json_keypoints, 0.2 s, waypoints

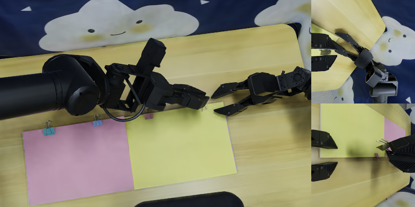R 354 -185 28, -2 71 -71, 100 4 1, 34. L 345 -117 162, -10 -81 -58, -78 -30 55, 14. Camera 156 25 1018, 22 -3 -98, -13 -99 0
{"right": {"points": [356.3, -270.2, 113.1, 326.9, -186.3, 28.2, 380.5, -184.2, 28.6]}, "left": {"points": [356.9, -19.9, 231.1, 331.6, -122.0, 170.9, 357.7, -111.9, 152.3]}}

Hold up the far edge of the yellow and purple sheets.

{"right": {"points": [355.9, -269.2, 111.2, 342.7, -184.8, 26.4, 362.7, -184.0, 26.4]}, "left": {"points": [366.4, -25.3, 225.5, 336.2, -121.8, 160.0, 352.5, -117.5, 149.2]}}
